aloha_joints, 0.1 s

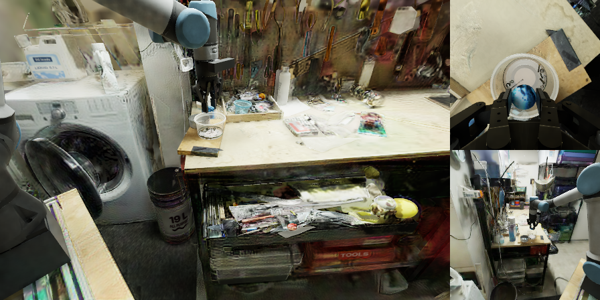R joints -193 -70 99 -119 -90 70, 603 0 134, 0 0 -100, -99 -12 0, 32. Camera 163 -582 414, 55 63 -54, 75 -67 -2
[-3.366, -1.227, 1.729, -2.075, -1.571, 1.221, 0.38]

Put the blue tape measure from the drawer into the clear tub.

[-3.365, -1.127, 1.806, -2.251, -1.570, 1.222, 0.00]
